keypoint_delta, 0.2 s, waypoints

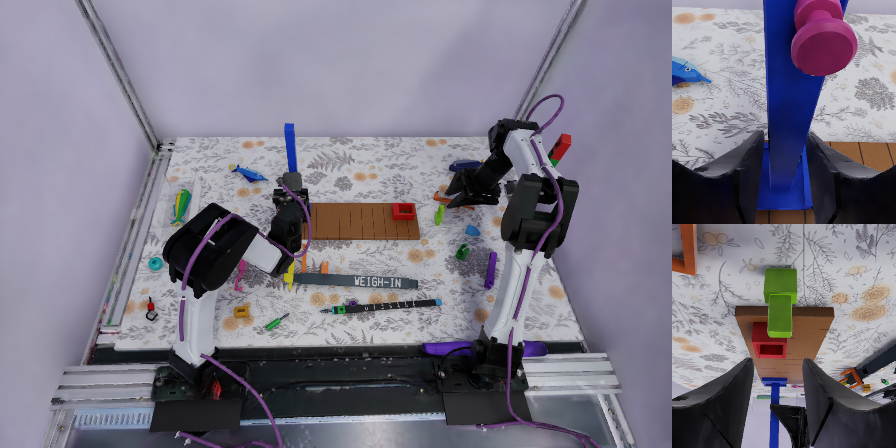R 330 797 637, -26 96 -1, 2 0 -100, 39. L -89 806 646, 0 10 99, 100 -5 1, 32. Camera 899, 2 82 57, 100 -2 0

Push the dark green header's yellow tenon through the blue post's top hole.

R500500500500500495500500504 L499510493504517498495513499
